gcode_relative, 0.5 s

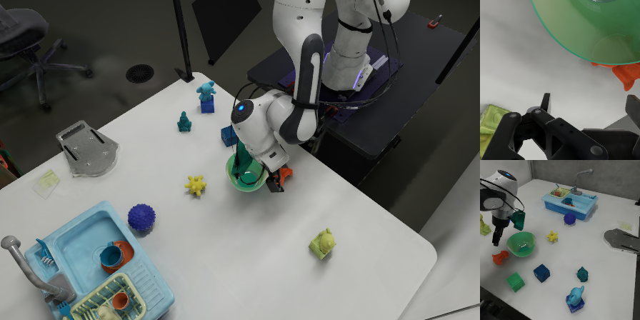R 470 122 89, -25 32 -91, -84 -53 4, 88. Camera 948 384 989, -40 -39 -83, -70 71 0

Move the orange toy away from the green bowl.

G91 G1 X-25.2 Y-19.5 Z6.8 A-4.5 B-2.5 C19.8 S87.6
